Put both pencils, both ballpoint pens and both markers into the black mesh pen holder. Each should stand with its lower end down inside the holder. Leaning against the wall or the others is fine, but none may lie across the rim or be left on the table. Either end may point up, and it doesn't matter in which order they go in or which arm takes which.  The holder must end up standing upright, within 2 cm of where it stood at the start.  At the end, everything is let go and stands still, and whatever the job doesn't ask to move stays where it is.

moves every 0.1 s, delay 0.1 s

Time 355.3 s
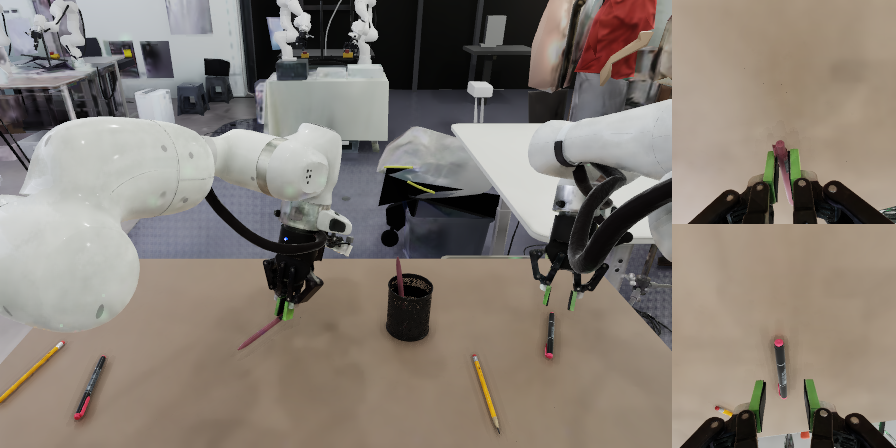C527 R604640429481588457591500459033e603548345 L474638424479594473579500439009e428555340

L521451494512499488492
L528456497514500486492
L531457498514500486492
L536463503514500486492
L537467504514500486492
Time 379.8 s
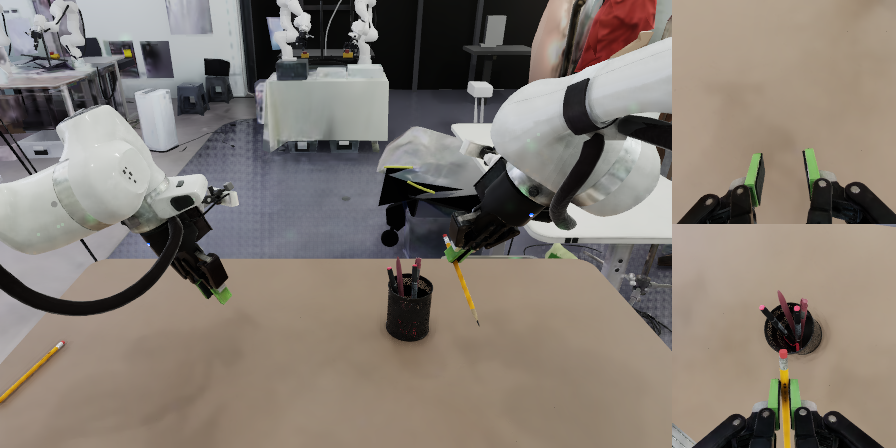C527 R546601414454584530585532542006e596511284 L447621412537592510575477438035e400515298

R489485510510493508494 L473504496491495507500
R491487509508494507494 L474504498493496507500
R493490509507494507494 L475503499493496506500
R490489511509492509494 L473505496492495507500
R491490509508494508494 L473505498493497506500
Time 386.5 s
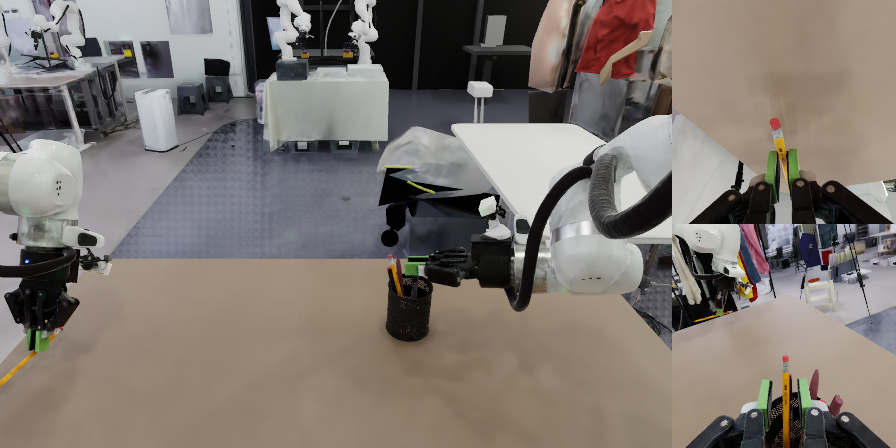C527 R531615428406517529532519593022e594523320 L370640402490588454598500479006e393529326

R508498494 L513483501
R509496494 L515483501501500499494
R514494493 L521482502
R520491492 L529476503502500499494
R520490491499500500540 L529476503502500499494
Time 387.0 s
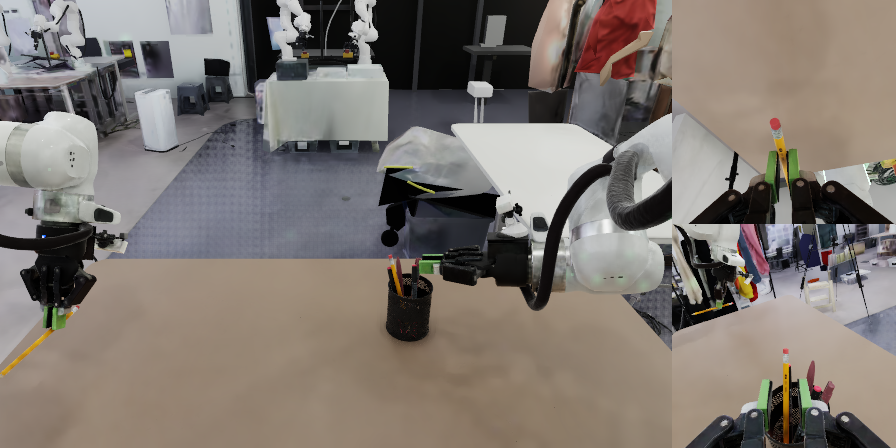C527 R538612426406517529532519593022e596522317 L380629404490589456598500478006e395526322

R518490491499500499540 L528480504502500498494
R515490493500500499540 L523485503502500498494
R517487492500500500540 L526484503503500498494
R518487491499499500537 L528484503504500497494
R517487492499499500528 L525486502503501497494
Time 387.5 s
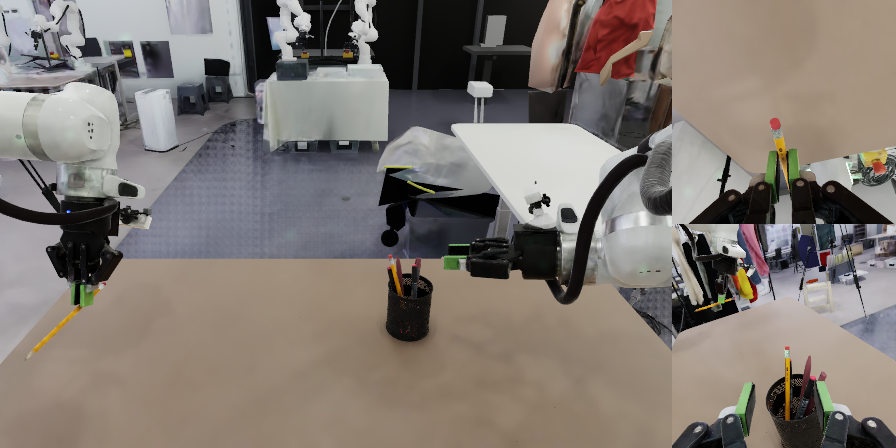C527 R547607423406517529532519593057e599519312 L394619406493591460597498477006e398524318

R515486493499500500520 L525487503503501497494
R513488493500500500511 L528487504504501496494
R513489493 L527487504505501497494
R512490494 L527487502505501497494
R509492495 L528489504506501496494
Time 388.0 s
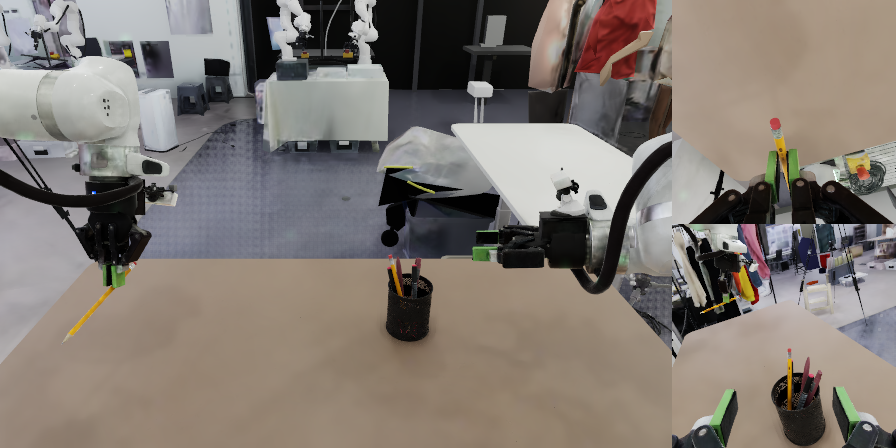C527 R554600421406517529532519593081e602517306 L407612409496595468596495474006e399522314

R506493496 L526490503506501496494
R507493496 L527489502506501496494
R506494495 L529489503507502495494
R505495496 L527490504506502496494
R503497497 L528491502507502496494
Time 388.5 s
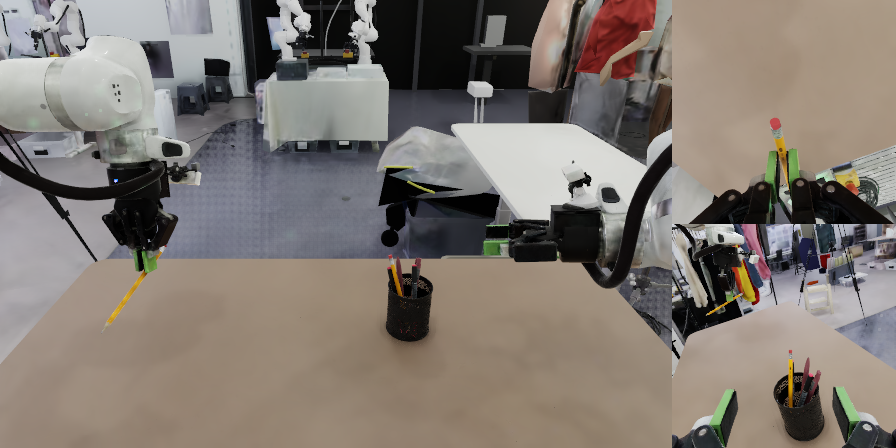C527 R558597420406517529532519593081e602516304 L422606412502598479595492470006e400519309

R500500498 L529491505508502494494
R500501498 L526492503508502495494
L527491501507502495494
L530491504508502494494
L528492503507502495494
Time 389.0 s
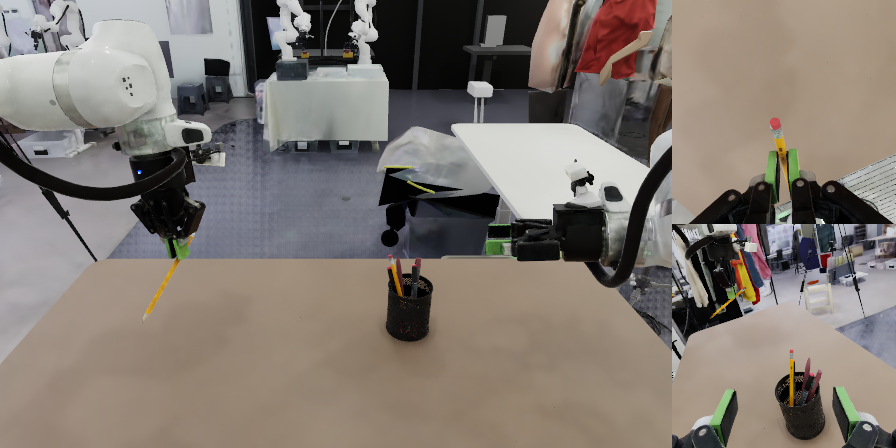C527 R558596419406517529532519593081e603515303 L436601414510599493593488464006e401517303

L527493503507502496494
L530492505509502494494
L528493504508502494494
L527494501507502495494
L530492504508502495494
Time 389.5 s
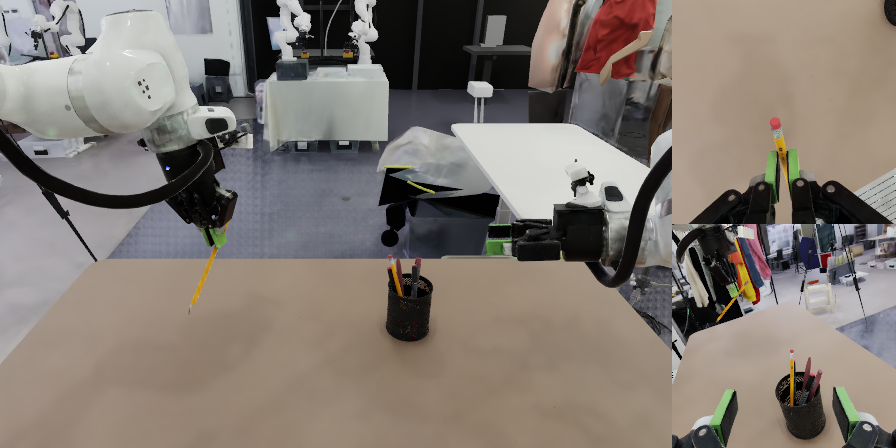C527 R558596419406517529532519593081e603515303 L450597417518598507590486458006e402516299

L529493504508502495494
L528494502507502495494
L529494505508502494494
L529494503507502495494
L529496502507502495494
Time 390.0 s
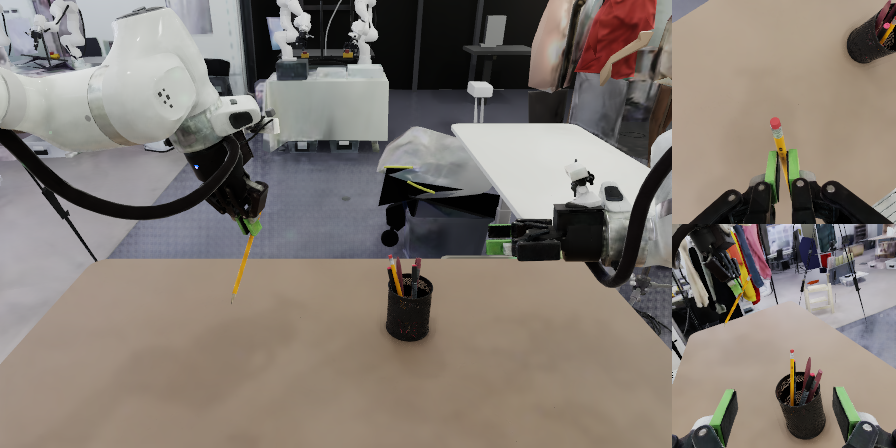C527 R558596419406517529532519593081e603515303 L466593420527594520587485452006e403515297

L529493505508502494494
L528495504508502495494
L528497503508502495494
L530495505508502495494
L529496504507502495494
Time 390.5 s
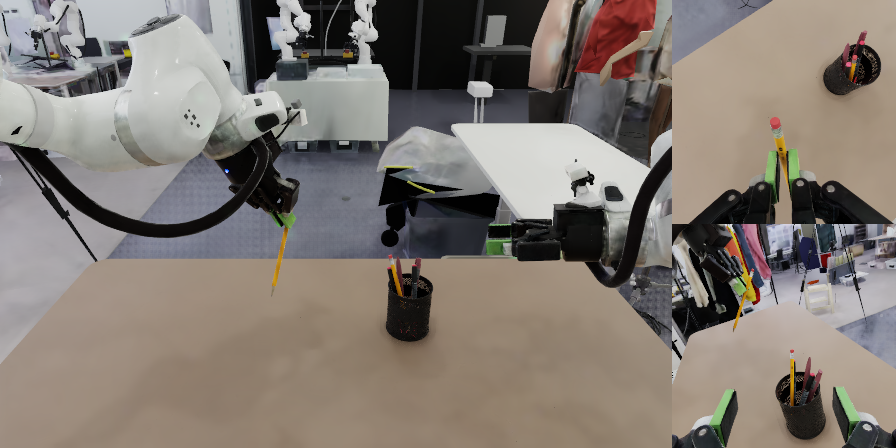C527 R558596419406517529532519593081e603515303 L480590423536588532583485447006e405515296

L529498504507502495494
L530496506508502495494
L529497503506502495494
L530498504506502496494
L530497507507502496494
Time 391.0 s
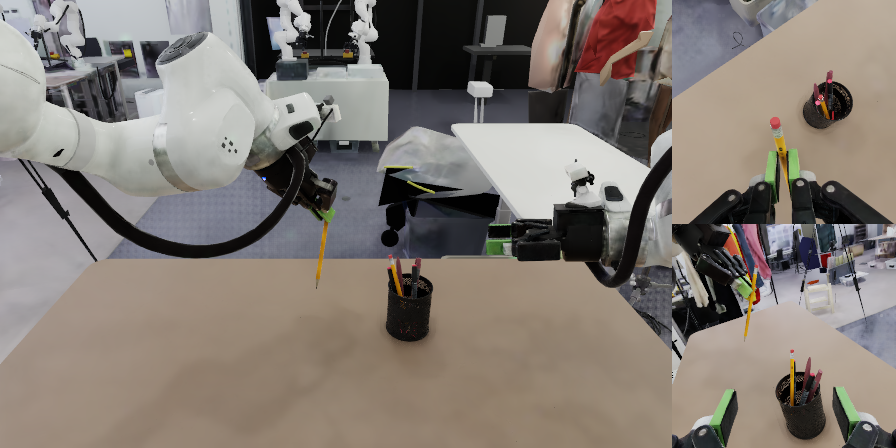C527 R558596419406517529532519593081e603515303 L496588425544580541580486441006e408517299

L530498505506502496494
L529500505504501496494
L529497507505501496494
L530498504505502497494
L530501505504501497494
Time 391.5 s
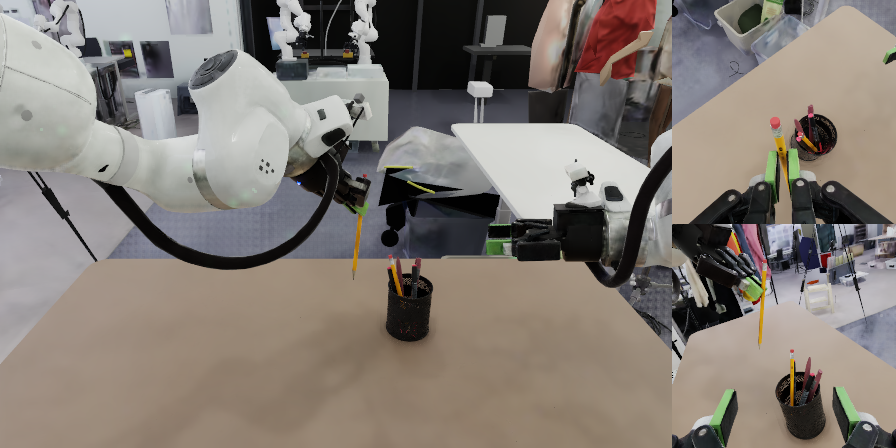C527 R558596419406517529532519593081e603515303 L511587427551572548576488437006e413519305

L529500507504501497494
L524499505503501497494
L522502504503500497494
L518501505503500498494
L517500502503501499494
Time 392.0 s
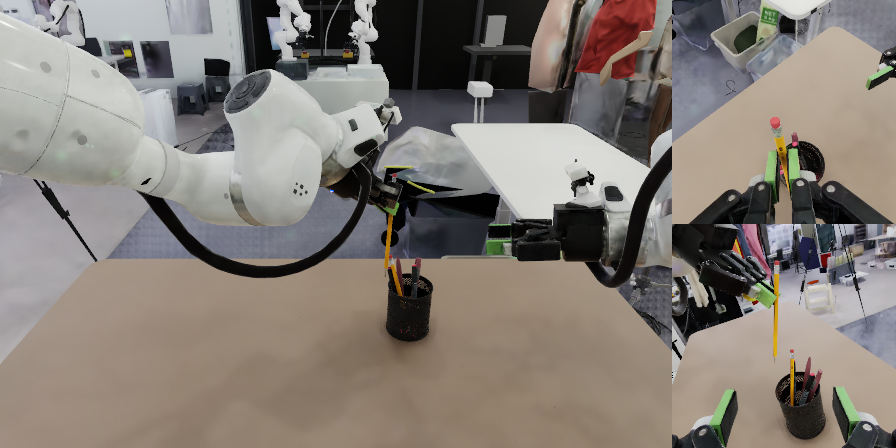C527 R558596419406517529532519593081e603515303 L524587430555566551575489435007e418523310

L514502503502500499494
L509500504502500499494
L512501502
L510502502501500498494
L507500503
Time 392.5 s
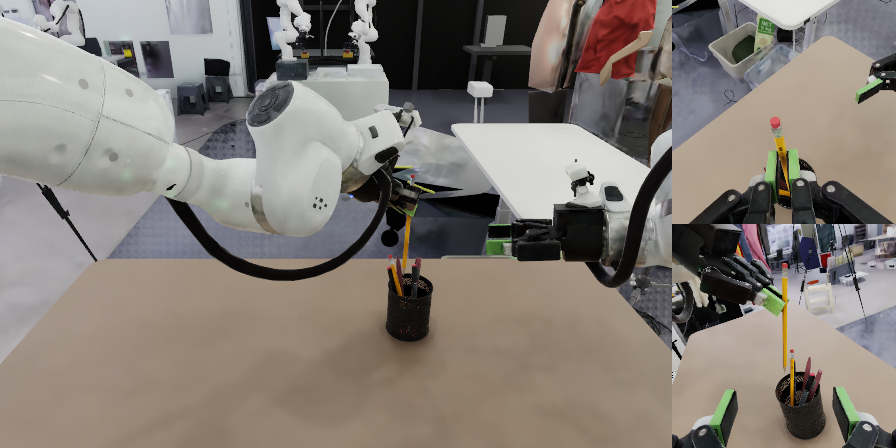C527 R558596419406517529532519593081e603515303 L531588431557563553574490433007e422526313

L507501502
L506501501
L506501502
L506501502
L506501502
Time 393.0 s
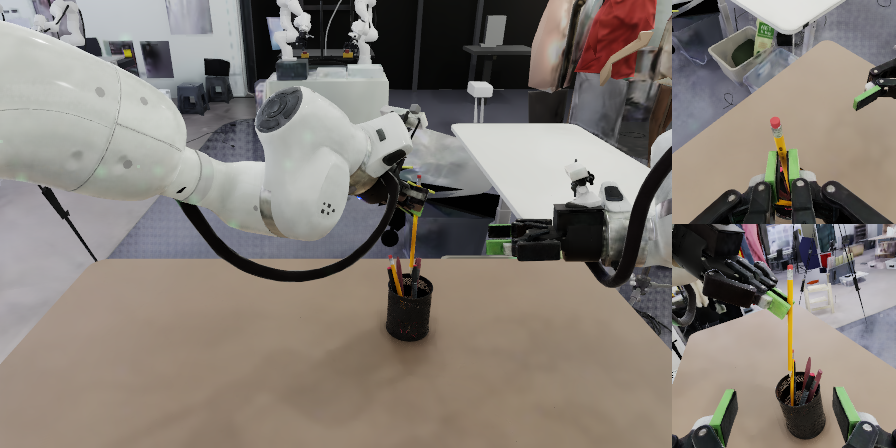C527 R558596419406517529532519593081e603515303 L534589431557562553574490433007e424528314

L503500501
hold
hold
hold
hold
hold
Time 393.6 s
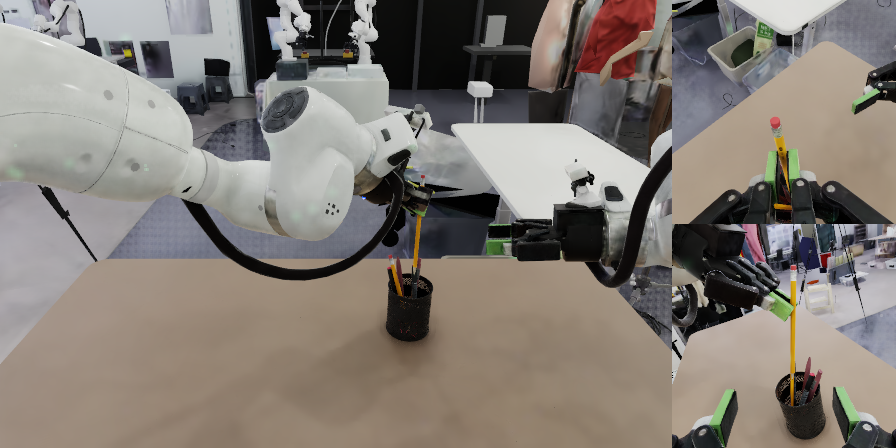C527 R558596419406517529532519593081e603515303 L535589432557562553574490433007e425528315

hold
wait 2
L499511498
L498522496
L498532495
L499533494
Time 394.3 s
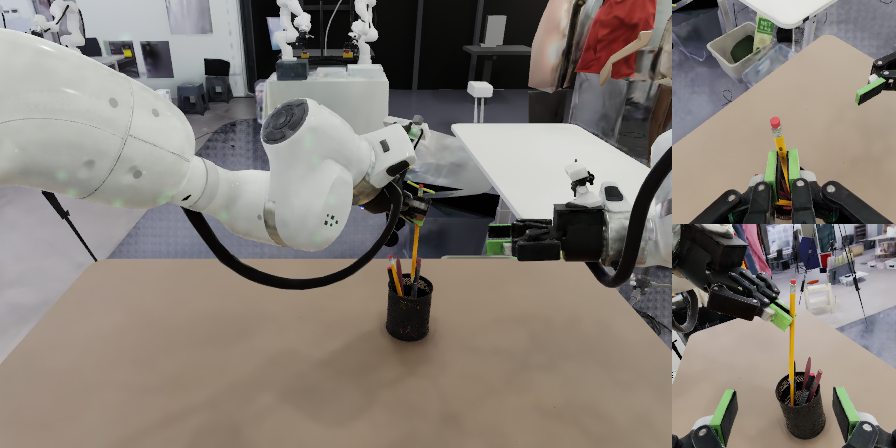C527 R558596419406517529532519593081e603515303 L534595431556563553574490434007e425529315

L499532494
L499530493
L499525495
L499519496
L499512498
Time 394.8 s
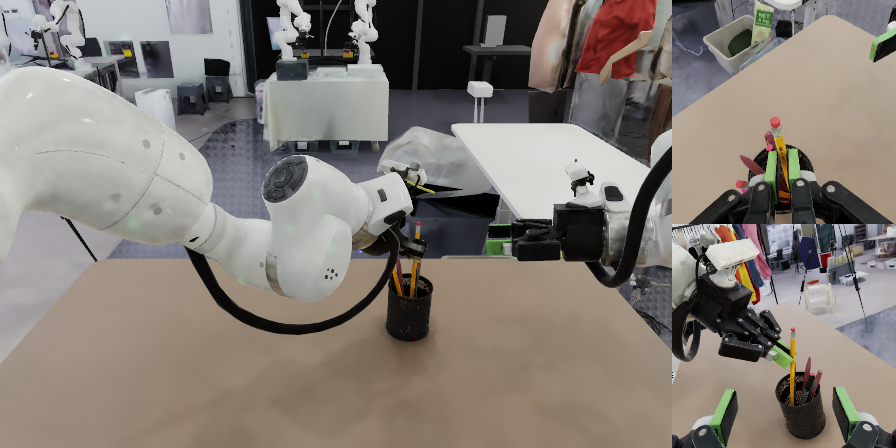C527 R558596419406517529532519593081e603515303 L534610427557563553574490433007e427532319

L499509498
L500506499501500500516
L500505499501500500516
L500502500500500499516
L500501500500500499507
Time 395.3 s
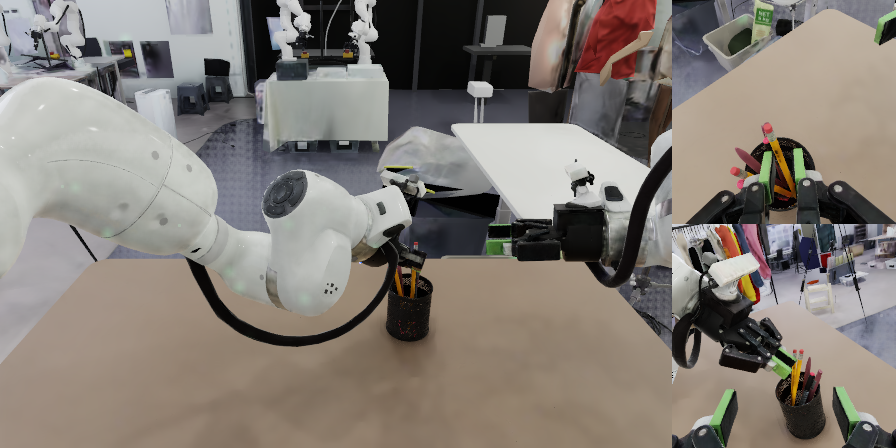C527 R558596419406517529532519593081e603515303 L534614426557563554574490433019e428533319

L499492501
L500484499
L499471499
L498465498
L498467498499500500540
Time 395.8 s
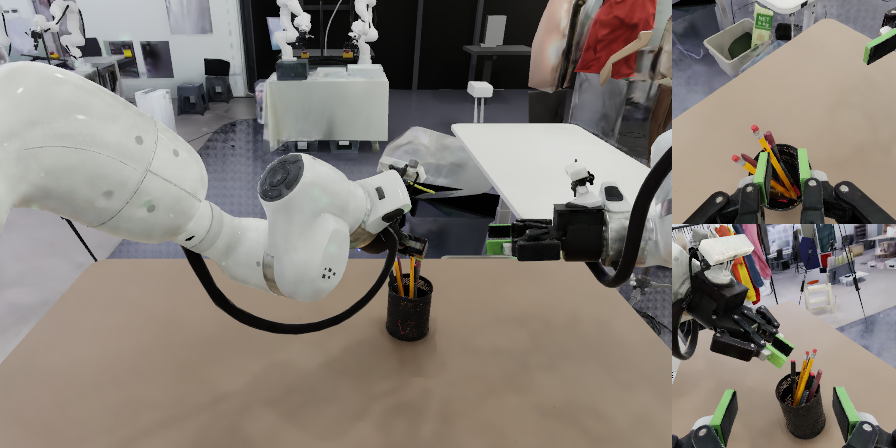C527 R558596419406517529532519593081e603515303 L533605427557562554574490433022e426530317

L498474497499500500540
L497481498500500500540
L497484498500500500540
L498487498500500500540
L498489498500500500531
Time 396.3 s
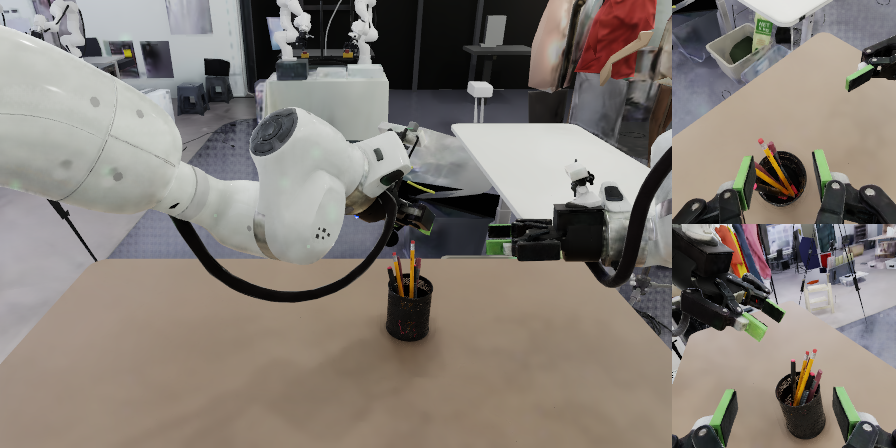C527 R558596419406517529532519593081e603515303 L532593426557562553574490433055e423526312

L499495499500500500522
L500499499500500500514
L500501500500500500505
hold
hold
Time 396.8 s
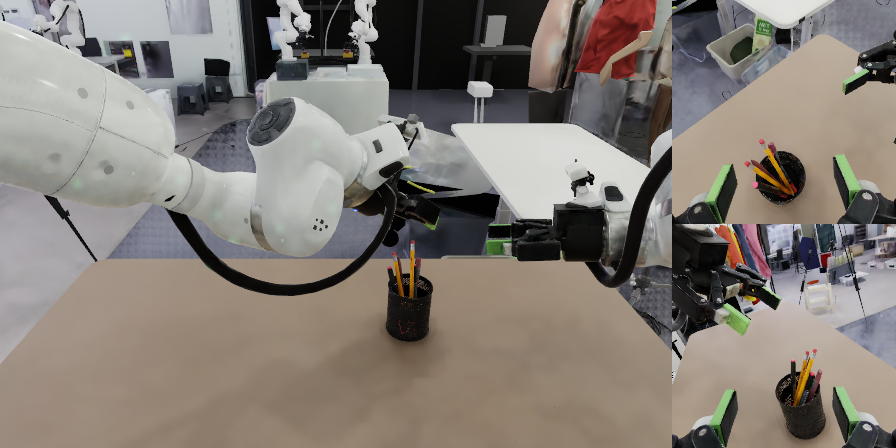C527 R558596419406517529532519593081e603515303 L532591425557562553574490433081e422525311

hold
hold
hold
hold
hold
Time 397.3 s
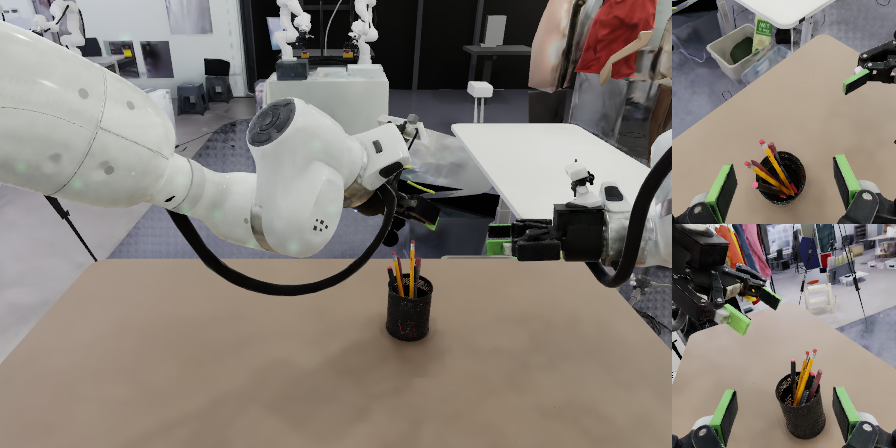C527 R558596419406517529532519593081e603515303 L532591425557562553574490433081e422525311

hold
hold
hold
hold
hold
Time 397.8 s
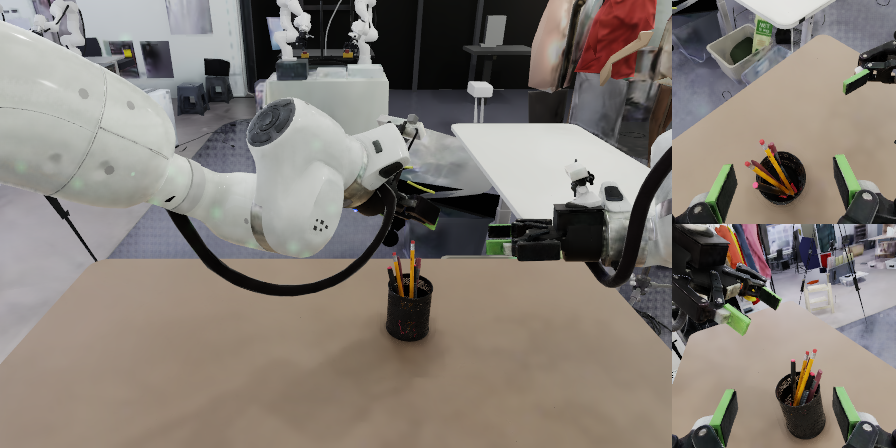C527 R558596419406517529532519593081e603515303 L532591425557562553574490433081e422525311

done
